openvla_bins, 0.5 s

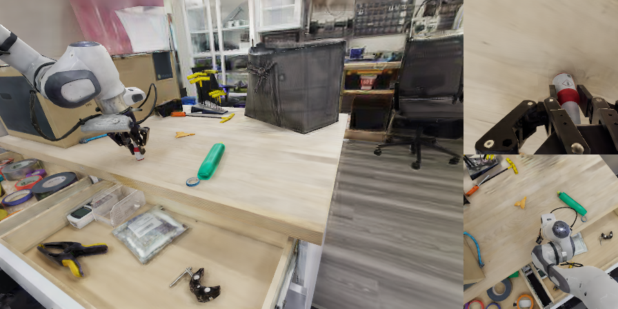R -321 -13 765, 10 75 65, -99 2 12, 27. Camera 333, -8 -89 -44

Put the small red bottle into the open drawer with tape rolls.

111 101 107 128 128 128 0
